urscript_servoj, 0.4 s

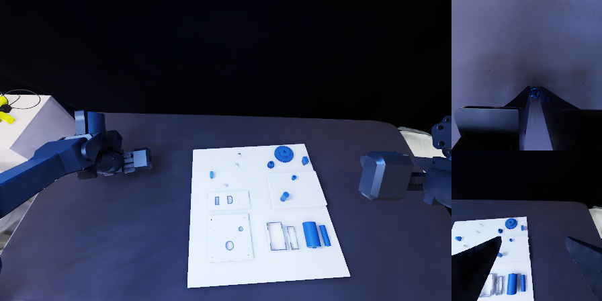R joints -1 70 73 -45 -1 0, 350 -253 269, 74 0 -67, -1 -100 -1, 86. L joints 11 119 83 -30 0 0, 471 339 26, 40 8 -91, 18 -98 0, 10. Camera 186 22 548, 55 2 -84, 1 -100 -1
servoj([-0.0169, 1.2218, 1.2726, -0.7835, -0.0164, 0.0064]) # right
rq_move(0) # right
servoj([0.1836, 2.0769, 1.4459, -0.5176, -0.0050, 0.0075]) # left
rq_move(226) # left

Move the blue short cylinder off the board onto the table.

servoj([0.1820, 2.0848, 1.4342, -0.4991, -0.0060, 0.0014]) # left
rq_move(255) # left
